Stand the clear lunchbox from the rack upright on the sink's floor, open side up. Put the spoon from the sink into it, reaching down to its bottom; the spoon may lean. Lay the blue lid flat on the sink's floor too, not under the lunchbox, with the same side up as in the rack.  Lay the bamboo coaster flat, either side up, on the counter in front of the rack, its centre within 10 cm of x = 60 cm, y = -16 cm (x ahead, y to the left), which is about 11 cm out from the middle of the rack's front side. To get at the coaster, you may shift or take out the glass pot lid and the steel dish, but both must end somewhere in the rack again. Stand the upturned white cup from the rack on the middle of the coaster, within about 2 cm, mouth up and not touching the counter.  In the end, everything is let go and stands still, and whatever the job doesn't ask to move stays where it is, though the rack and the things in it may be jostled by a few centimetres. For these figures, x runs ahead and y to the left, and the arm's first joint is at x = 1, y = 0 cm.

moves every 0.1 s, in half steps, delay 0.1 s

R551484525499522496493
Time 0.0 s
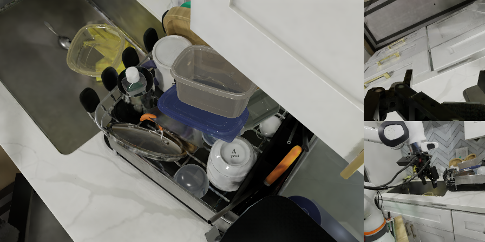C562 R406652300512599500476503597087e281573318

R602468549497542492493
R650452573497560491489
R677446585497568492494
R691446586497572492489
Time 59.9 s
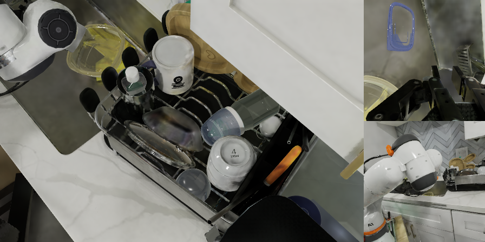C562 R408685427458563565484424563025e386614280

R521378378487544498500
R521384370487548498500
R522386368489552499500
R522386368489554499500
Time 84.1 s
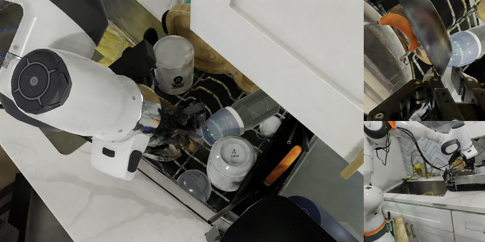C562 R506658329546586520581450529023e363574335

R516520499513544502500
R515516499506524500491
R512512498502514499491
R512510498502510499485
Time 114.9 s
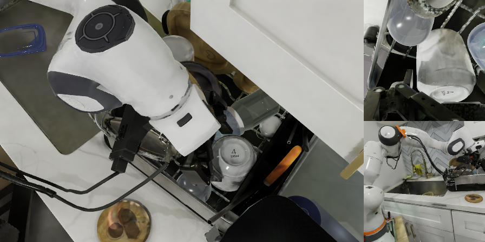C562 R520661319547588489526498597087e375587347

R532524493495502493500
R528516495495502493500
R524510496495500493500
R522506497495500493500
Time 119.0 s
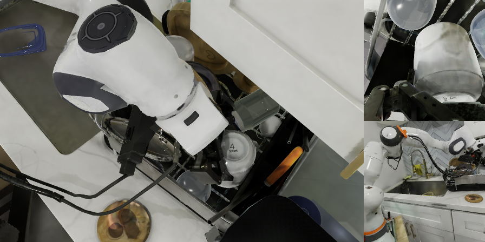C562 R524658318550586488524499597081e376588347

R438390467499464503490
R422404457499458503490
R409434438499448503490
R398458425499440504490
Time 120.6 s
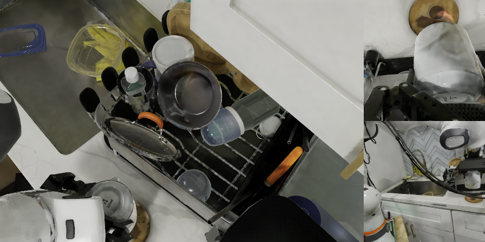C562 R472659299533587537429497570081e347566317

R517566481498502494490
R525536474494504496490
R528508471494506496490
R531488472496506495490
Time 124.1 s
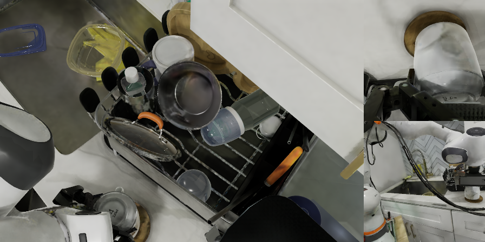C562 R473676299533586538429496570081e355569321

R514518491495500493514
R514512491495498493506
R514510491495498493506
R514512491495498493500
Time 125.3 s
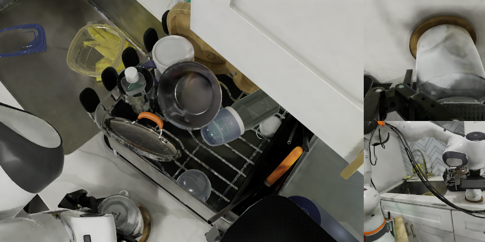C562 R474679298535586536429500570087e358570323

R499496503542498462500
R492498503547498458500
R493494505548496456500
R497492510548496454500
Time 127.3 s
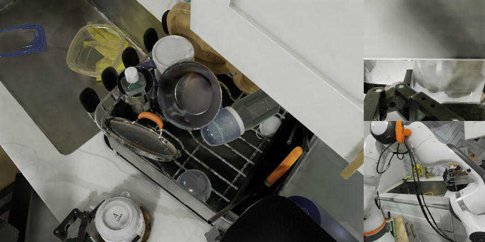C562 R476678299570500571429501570087e380586310

hold
R497504499
R497504499
R498504501
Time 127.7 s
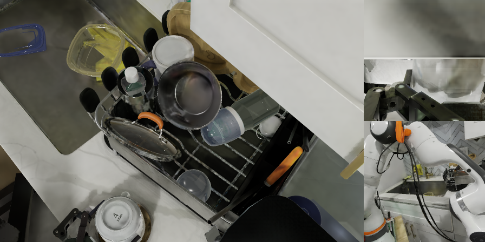C562 R476677299570500571429500570087e380586310

R498502501
hold
hold
hold
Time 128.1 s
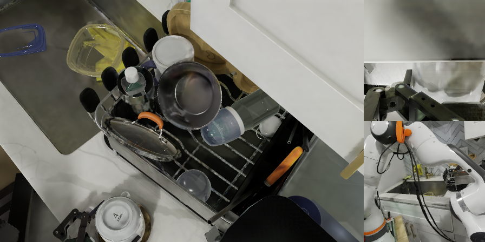C562 R476678299570501572428499570087e380586310

hold
hold
R498500501498500501460
R498500501500500500460
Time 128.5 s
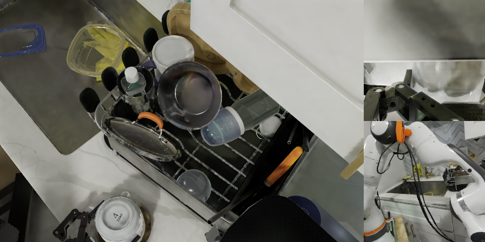C562 R476678299569501572428499569087e380586310

R500500500500500500460
R500500500500502500460
R500500500500502500460
R500500500500502500460
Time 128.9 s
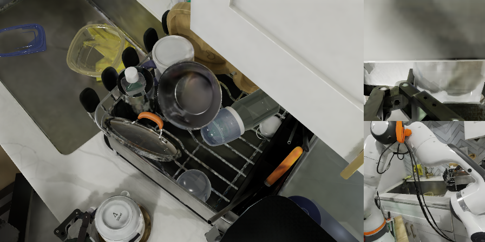C562 R476678299569501572428499569080e380586310

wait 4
R500486500
R500472500
R500456500513502514490
R499440503527500529490
R499434504556500557490
R498434507579500581490
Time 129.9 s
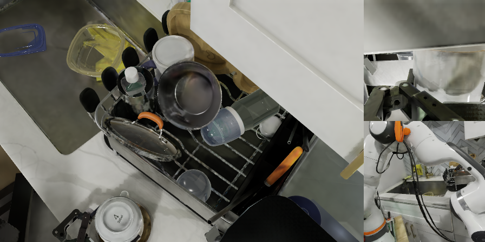C562 R476675298569501572429487569080e379585310

R498446507592500595490
R496460506573502576490
R494468506579502581490
R494474506585502587490
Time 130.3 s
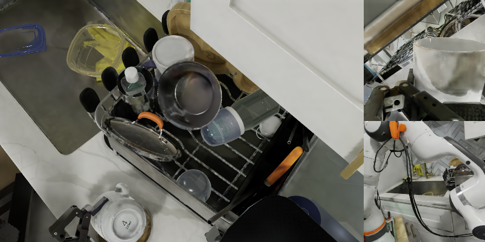C562 R476670299569501572445435553080e376583309

R496476506571500571490
R498476505578502579490
R499478504586502584490
R498478505570502569490
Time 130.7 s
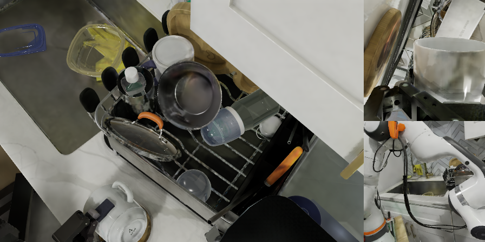C562 R476670299569501572474407526080e375582309

R499476504579502576490
R499480503590504589490
R501482502601504601490
R503480501580504578490
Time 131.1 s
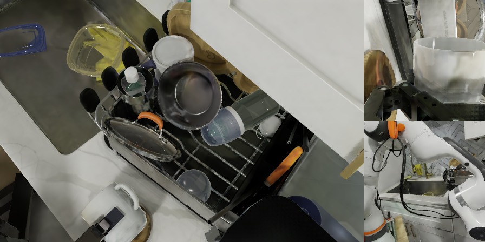C562 R475670299568500573515402487080e375582308

R503486501584504583490
R503492501593506592490
R503504503601506601490
R505510502602506600490
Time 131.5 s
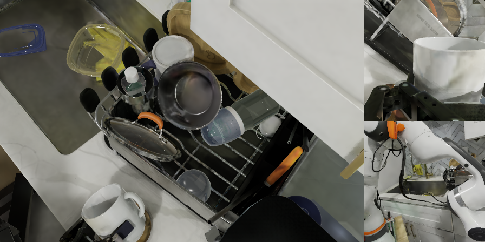C562 R475672299568501573558439446080e375582308

R505516502583506579490
R508520499565506560490
R509520497540506537490
R511520496524506519490
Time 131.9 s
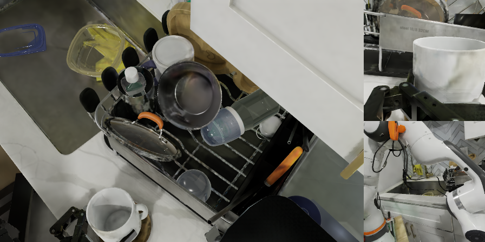C562 R474676300569501573572490432080e375583307

R513512495513506508490
R515504495510506503490
R513502495507504502490
R511502496506504500490
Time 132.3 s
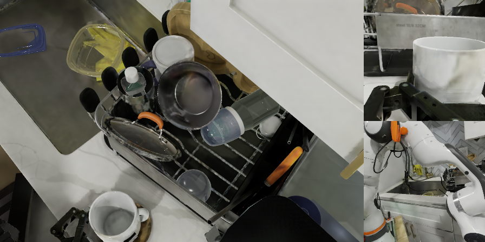C562 R474678300569501572572498431080e376584306

R512502498506504500514
R512502498506504500507
R512502498504504501507
R511502496504504501500
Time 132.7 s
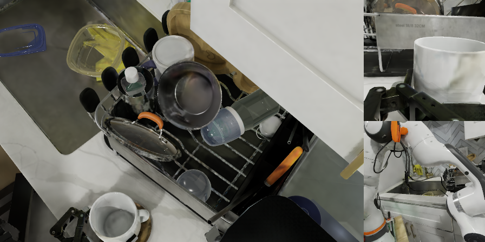C562 R474678300570501572572499430086e376584306

R509502497
R508502497
R506500498
hold
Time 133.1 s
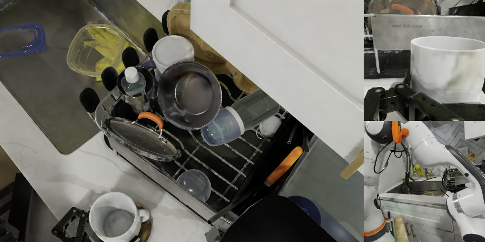C562 R475678299571499571571500429087e377584306

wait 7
R493502498
R487502494
R481500488
R473500482
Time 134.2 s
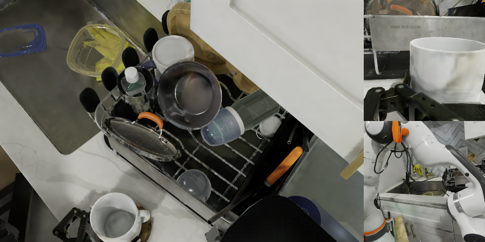C562 R476678299571499571571500429087e377584306

R463498479
R457498479
R448494478
R442486478
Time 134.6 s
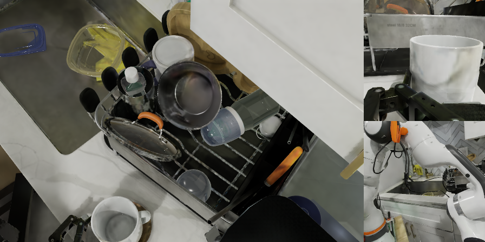C562 R474678295572500569569500428087e376584304

R436476474
R430468469
R427456466
R427448466
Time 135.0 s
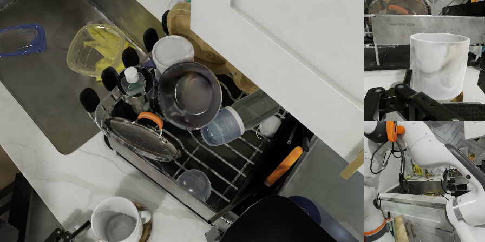C562 R469678289572501569569500428087e375584302

R441454482
R455462499
R467474514504496499500
R473482520504494499500
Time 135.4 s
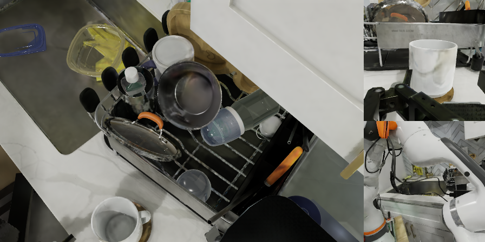C562 R464673283572500569569500428087e372582300

R473486520502494499500
R475486519502494499500
R479486514
R486488509
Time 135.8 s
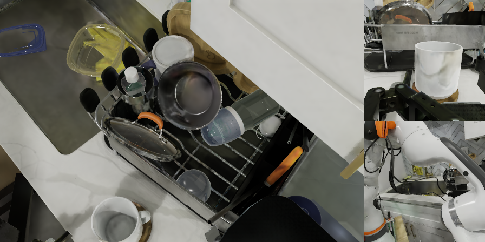C562 R462673284571500570570501429087e371581301

R491492505
R497498503
hold
R503504501
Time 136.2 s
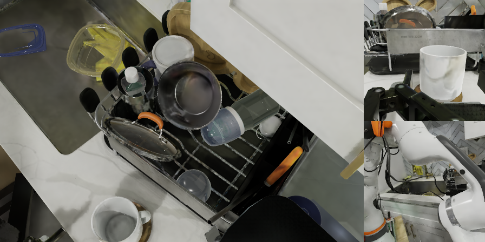C562 R460671285571499571571501429087e369580301

R502504499
R503504497
R503504497
R503504497
R503504497
R503504497
R503504497
R503504497
R504504499
R504504499
R504504499
R504504499
R504504499
R504504499
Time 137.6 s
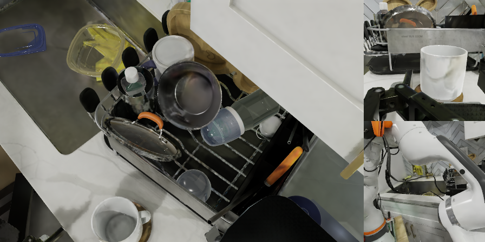C562 R460671285571499571571501429087e370580301

R502502499
hold
hold
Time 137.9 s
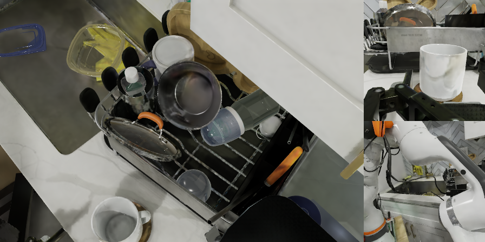C562 R460672285570500571571500430087e370580301

done
